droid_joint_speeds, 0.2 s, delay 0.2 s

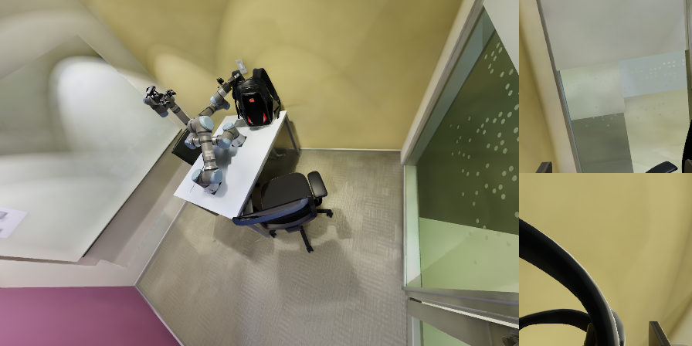R joints 14 -138 -55 37 29 -59, 173 563 511, 74 64 20, 42 -68 60, 38. L joints -80 -8 -85 -95 85 10, -92 104 684, 99 9 -14, 7 -98 -16, 87. Camera 1160 -546 978, -56 37 -74, 82 39 -42

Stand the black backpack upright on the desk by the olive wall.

[0.04, -0.04, 0.06, -0.15, -0.01, 0.18, 0.00, 0.00, 0.00, 0.00, 0.00, 0.00, 0.00, 0.00]
